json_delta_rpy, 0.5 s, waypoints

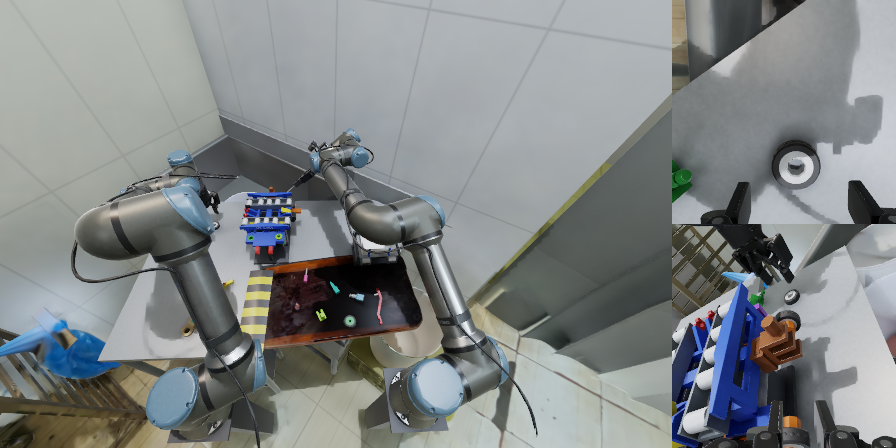R 775 70 173, -32 79 -53, 86 0 -52, 24. L 681 452 66, 0 0 -100, 84 -54 -1, 67. Camera -92 -51 951, 63 -4 -77, -4 -100 2

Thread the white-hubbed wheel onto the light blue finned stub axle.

{"right": {"position": {"x": 0.0, "y": 0.0, "z": 0.2}, "grip": 0.27}, "left": {"position": {"x": 0.0, "y": -0.8, "z": -48.6}, "rotation": {"roll": 0.1, "pitch": -0.1, "yaw": 0.0}}}
